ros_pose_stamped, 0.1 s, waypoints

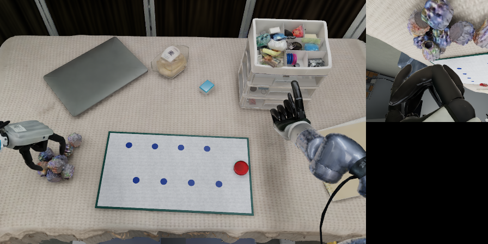R 491 -302 190, 93 -17 33, 29 -22 -93, 97, tips -22 72 134, -29 157 134, -30 80 81, -46 82 72, -61 84 62. L 327 346 82, -54 -45 -71, 76 -63 -17, 59, tips 25 90 121, 42 140 132, 35 83 74, 52 79 71, 66 78 58. Camera 9 -4 871, 49 -1 -87, 0 -100 1
right_pose: {position: {x: 0.4910, y: -0.3019, z: 0.1896}, orientation: {x: -0.404, y: 0.412, z: -0.669, w: 0.468}}
right_gripper: {position: 0.0970}
right_thumb: {thumb_x: -0.0222, thumb_y: 0.0724, thumb_z: 0.1336}
right_index: {index_x: -0.0291, index_y: 0.1570, index_z: 0.1336}
right_middle: {middle_x: -0.0305, middle_y: 0.0802, middle_z: 0.0809}
right_ring: {ring_x: -0.0457, ring_y: 0.0817, ring_z: 0.0719}
right_little: {little_x: -0.0608, little_y: 0.0836, little_z: 0.0616}
left_pose: {position: {x: 0.3272, y: 0.3460, z: 0.0822}, orientation: {x: 0.824, y: 0.421, z: -0.370, w: 0.085}}
left_gripper: {position: 0.0585}
left_thumb: {thumb_x: 0.0249, thumb_y: 0.0899, thumb_z: 0.1212}
left_index: {index_x: 0.0421, index_y: 0.1399, index_z: 0.1323}
left_middle: {middle_x: 0.0347, middle_y: 0.0827, middle_z: 0.0744}
left_ring: {ring_x: 0.0521, ring_y: 0.0792, ring_z: 0.0709}
left_little: {little_x: 0.0659, little_y: 0.0779, little_z: 0.0575}

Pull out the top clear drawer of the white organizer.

right_pose: {position: {x: 0.5110, y: -0.2998, z: 0.1916}, orientation: {x: -0.402, y: 0.414, z: -0.668, w: 0.469}}
left_pose: {position: {x: 0.3278, y: 0.3460, z: 0.0828}, orientation: {x: 0.824, y: 0.420, z: -0.371, w: 0.084}}
left_gripper: {position: 0.0559}
